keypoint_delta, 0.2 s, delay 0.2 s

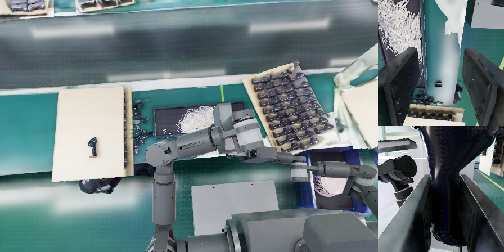R 165 945 157, -98 -19 6, -19 98 1, 17. L 108 885 213, -11 99 6, 12 8 -99, 32. Camera 1139, 0 96 27, 100 0 0

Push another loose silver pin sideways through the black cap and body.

R500500500497516500503483500 L500501499499500496502500506
